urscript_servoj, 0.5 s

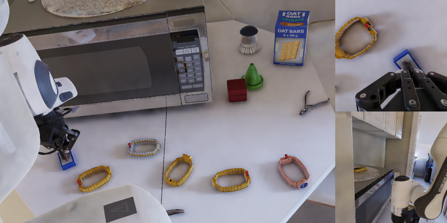R joints 35 28 -2 -130 1 158 37, 445 289 34, 0 0 -100, 3 100 0, 5. Camera -101 -184 691, 71 23 -66, 17 -97 -15
servoj([0.6105, 0.4945, -0.0335, -2.2667, 0.0149, 2.7590, 0.6376])
rq_move(241)

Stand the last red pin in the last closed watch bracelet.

servoj([0.6168, 0.4395, -0.0390, -2.2806, 0.0080, 2.7008, 0.6449])
rq_move(254)
